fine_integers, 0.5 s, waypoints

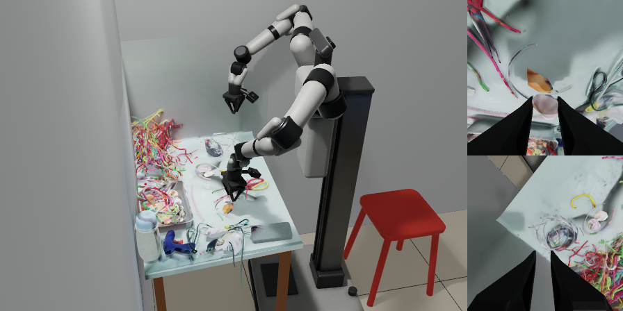R 266 -314 215, 0 0 -100, 61 79 0, 21. L 318 102 68, 8 2 -100, -35 94 0, 34. Camera 453 1585 1280, -8 -82 -56, -100 9 0
26644,-31449,21550,10137,29713,-29,2061,31759,10214,6844,-5428,30137,149,3420

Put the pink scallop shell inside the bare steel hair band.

26644,-31446,21548,10133,29720,-33,2152,29118,9523,4389,-5408,30127,235,3003
